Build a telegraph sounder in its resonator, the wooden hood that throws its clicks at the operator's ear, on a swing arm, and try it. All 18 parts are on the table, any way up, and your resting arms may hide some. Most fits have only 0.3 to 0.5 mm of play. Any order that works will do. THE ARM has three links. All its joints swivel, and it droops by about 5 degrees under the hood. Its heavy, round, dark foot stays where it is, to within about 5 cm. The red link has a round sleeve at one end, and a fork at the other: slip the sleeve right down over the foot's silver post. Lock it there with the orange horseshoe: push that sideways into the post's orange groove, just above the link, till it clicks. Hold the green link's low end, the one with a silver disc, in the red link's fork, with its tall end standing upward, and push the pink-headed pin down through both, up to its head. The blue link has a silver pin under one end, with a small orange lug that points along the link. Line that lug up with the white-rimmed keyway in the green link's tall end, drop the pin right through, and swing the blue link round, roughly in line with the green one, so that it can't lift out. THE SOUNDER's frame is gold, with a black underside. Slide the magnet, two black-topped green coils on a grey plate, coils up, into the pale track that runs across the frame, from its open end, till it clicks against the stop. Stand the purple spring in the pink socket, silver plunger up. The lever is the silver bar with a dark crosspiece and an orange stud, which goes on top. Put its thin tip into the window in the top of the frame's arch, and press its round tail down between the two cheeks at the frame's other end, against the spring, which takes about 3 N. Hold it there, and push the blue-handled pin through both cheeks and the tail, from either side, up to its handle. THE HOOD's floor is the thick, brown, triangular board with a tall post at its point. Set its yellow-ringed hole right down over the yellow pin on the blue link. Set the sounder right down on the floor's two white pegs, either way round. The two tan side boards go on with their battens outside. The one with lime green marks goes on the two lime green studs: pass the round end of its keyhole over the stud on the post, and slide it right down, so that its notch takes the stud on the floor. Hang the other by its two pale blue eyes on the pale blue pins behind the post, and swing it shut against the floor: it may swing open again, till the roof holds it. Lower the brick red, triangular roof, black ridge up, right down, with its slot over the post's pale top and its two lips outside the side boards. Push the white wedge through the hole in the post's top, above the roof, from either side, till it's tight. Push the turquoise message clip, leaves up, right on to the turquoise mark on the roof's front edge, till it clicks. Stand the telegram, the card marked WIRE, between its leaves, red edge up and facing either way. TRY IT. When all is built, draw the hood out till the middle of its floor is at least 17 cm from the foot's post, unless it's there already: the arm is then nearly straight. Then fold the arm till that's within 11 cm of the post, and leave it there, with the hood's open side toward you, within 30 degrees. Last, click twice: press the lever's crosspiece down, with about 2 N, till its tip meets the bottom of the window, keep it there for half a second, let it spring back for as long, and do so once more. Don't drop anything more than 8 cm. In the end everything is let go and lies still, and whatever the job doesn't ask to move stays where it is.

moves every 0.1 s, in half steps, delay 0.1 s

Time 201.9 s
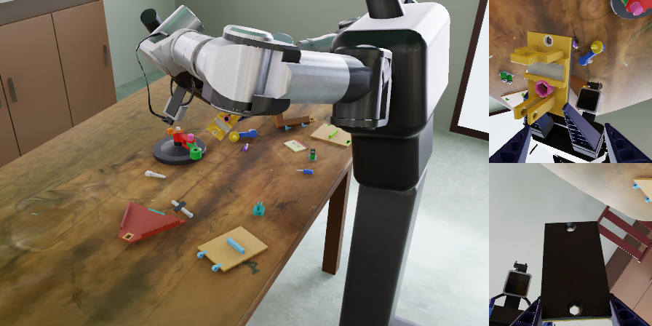C531 R490641549450524416578555469048e585623633 L480631540521578559422477558057e497572441

R500480521464508489490
R500478521461508491490
R501482519465506492490
R502486515473504494490
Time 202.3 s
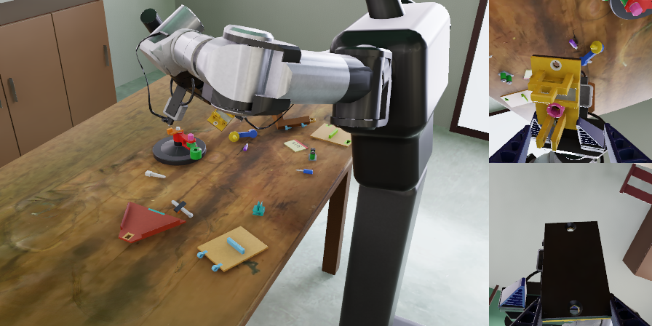C531 R491637552448505415580538453048e590631628 L480631540521578559422477558057e498572441

R500488515476504495490
R500492508486504498490
R500492508488504498490
R502486509482504499490
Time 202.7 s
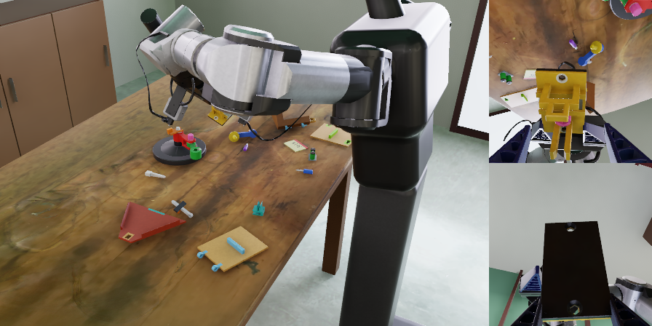C531 R491635554445496416579530447048e592636625 L480631540521578559422477558057e498572441

R501488511477504499490
R502492509482504499490
R500496506492502500490
R501496502
